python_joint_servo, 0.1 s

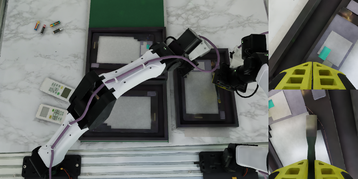R joints -4 83 53 -52 -16 16, 265 -281 71, 15 26 -95, -32 -90 -29, 8. L joints -52 142 120 -33 3 6, 362 -195 45, 30 -49 -82, -86 -50 -1, 0. Camera -1 -2 856, 30 2 -95, -2 -100 -3
right.servo_j([-0.063, 1.446, 0.920, -0.909, -0.281, 0.276])
right.gripper.move(0.008)
left.servo_j([-0.913, 2.475, 2.093, -0.581, 0.055, 0.103])
left.gripper.move(0.000)

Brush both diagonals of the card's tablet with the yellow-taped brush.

right.servo_j([-0.059, 1.456, 0.901, -0.895, -0.278, 0.281])
right.gripper.move(0.000)
left.servo_j([-0.912, 2.500, 2.080, -0.563, 0.052, 0.101])
